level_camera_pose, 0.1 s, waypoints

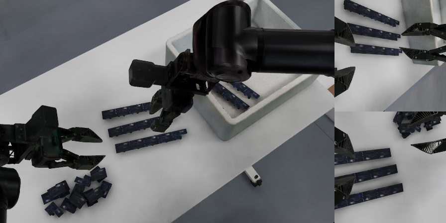R -37 738 356, -42 91 -3, -6 0 100, 37. L -168 742 275, 71 68 20, 28 0 -96, 40. Camera 834, 0 89 46, 100 0 0
R491685339458591497494500600037 L458685319571568520528500404040

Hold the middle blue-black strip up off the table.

R491687338458591498495500600038 L459686319570568520528500404042
